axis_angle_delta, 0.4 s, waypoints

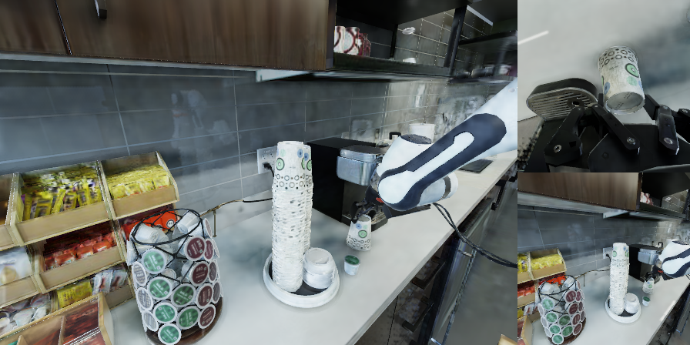R 522 -159 107, 40 -12 -91, 30 96 1, 67. Camera 158 509 526, 80 -51 -32, -55 -83 -5

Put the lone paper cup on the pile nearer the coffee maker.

position: 0.2 0.0 -2.6; rotation: 0.22 0.88 0.43 1.2; gripper: 6.8
